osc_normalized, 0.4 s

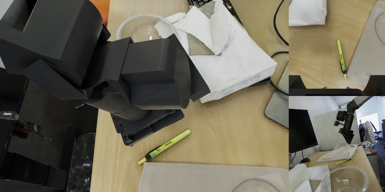R 453 -104 157, 43 10 -90, 30 -95 4, 39. Camera 451 -234 542, 4 45 -89, 100 -7 0

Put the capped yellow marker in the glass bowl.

[0.106, -0.101, -0.204, -0.022, 0.126, 0.114, -0.07]
